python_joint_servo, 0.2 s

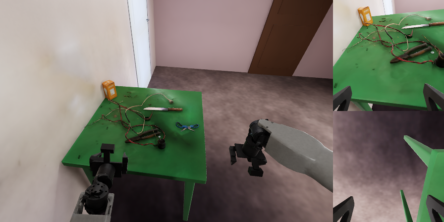R joints -43 -54 58 96 33 46 82, 557 -281 164, 0 0 -100, 13 99 0, 89. L joints -14 8 2 -119 0 34 -2, 554 275 231, 94 8 -32, 3 -99 -15, 89. Torso joints -240. Base. Camera 155 58 805, 76 -1 -65, 0 -100 0
right.servo_j([-0.743, -0.936, 1.008, 1.677, 0.581, 0.807, 1.423])
right.gripper.move(0.089)
left.servo_j([-0.249, 0.138, 0.030, -2.080, -0.004, 0.601, -0.033])
left.gripper.move(0.089)
torso.move(-0.240)
base.move(0.000, 0.000, 0.000)

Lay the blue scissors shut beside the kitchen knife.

base.move(0.009, 0.001, 0.004)
